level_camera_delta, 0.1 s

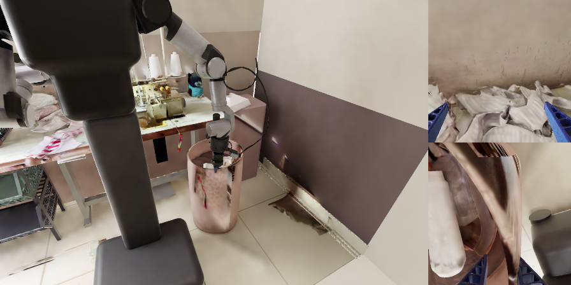R 12 726 901, 0 99 15, -1 15 -99, 28. L -773 291 1091, -20 27 94, 98 -2 22, 103. Camera 520, 0 52 85, 100 0 0

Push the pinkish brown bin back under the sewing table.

R502498516503501500499
